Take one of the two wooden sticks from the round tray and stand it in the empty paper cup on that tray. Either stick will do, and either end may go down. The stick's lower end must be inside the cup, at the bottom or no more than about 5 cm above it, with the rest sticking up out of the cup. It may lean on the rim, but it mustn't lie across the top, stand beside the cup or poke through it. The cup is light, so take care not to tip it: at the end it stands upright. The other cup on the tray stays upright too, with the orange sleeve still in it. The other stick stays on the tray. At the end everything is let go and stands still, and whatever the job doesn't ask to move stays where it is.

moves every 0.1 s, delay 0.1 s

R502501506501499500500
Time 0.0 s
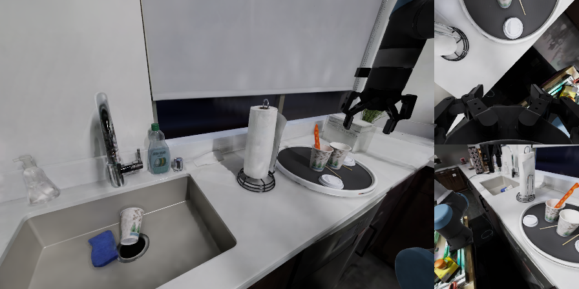C524 R604538364500600500595500468085

R508502521504496501500
R517505541508493502500
R528507559511489502500
R538509569514487501500
R546509571515485499500
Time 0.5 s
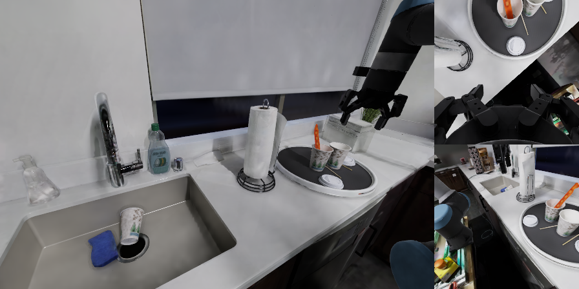C524 R611539380498599511597504478085

R551509566515486497500
R551508556513487495500
R545507543511490495500
R531506526507493497500
R514504511503497499500
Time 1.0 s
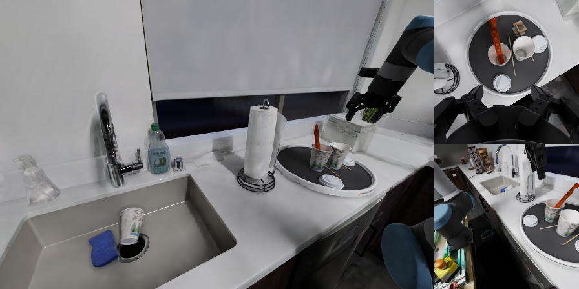C524 R633541405500595532600501498085

R503503502
R500503499
R500503499
R500503499
hold
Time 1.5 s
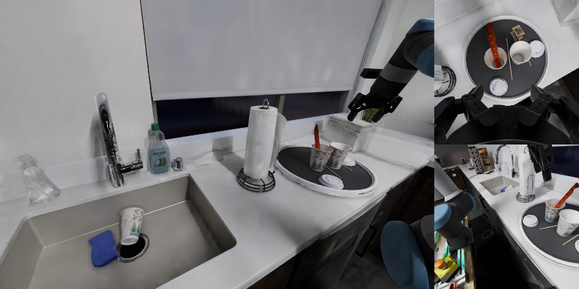C524 R635542407500594533600500500085

hold
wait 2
R502505503500499500500
R510517512500496501500
R520535524502492503500
R532553533504488504500
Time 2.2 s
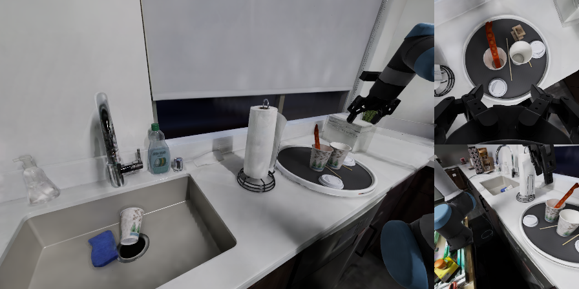C524 R637546409498594533600501502085

R540565535506486505500
R546573532508484504500
R549574525510484504500
R548572517512484503500
R543564509512486502500
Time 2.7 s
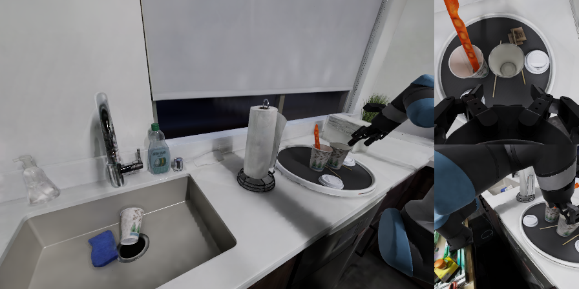C524 R656576422484589542597505526085

R536554502512488500500
R527541499510491499500
R517525498507495499500
R507511499503498500500
R502502499
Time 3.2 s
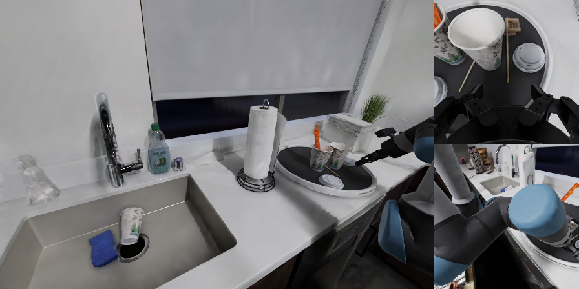C524 R669595423477582552592500540085

hold
hold
hold
R500502503500500500460
R498504507500500500460
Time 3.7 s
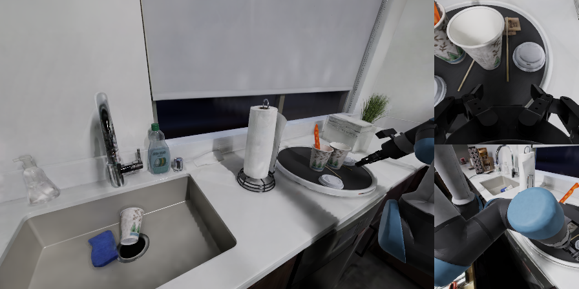C524 R669596423477582552592500540084

R496507511500500500460
R495508512500500500460
R496506509500500500463
R496506509500500500471
R496507510500500500481
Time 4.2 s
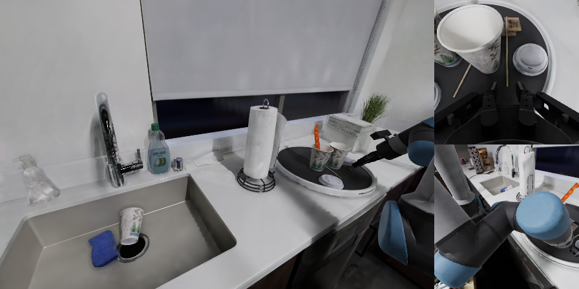C524 R668599427477582552592500540026

R496506509
R496506508
R496506509
R496507509
R497506508
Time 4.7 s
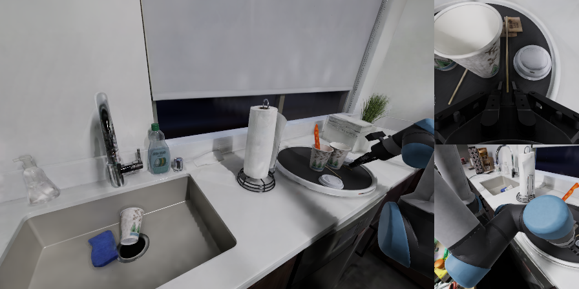C524 R666602430477582552592501540015

R497506507
R498505505
R498504504
R498504504
R498504504
